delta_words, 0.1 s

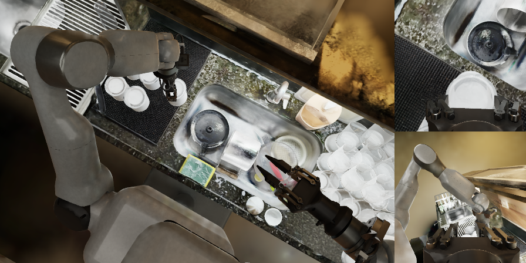R 152 611 25, -75 17 64, 66 26 70, 33. L -85 999 317, 7 99 -8, 2 -8 -100, 80. Camera 1103, 0 99 16, 100 0 0

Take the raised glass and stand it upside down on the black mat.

R right 0 tipaway 0 open 1 L left 23 up 2 away 28 tipaway 4 cw 1 tipleft 4 close 41
